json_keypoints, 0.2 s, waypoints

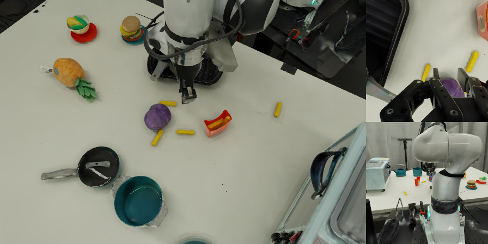R 640 58 97, 2 -2 -100, 50 87 0, 35. Camera 890 335 665, -30 -34 -89, -74 68 -1
{"arm": {"points": [636.6, 60.4, 217.2, 625.9, 34.4, 97.3, 653.2, 81.7, 97.1]}}

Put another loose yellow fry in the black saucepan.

{"arm": {"points": [665.2, 86.4, 195.1, 647.6, 64.6, 75.3, 681.2, 107.2, 74.9]}}
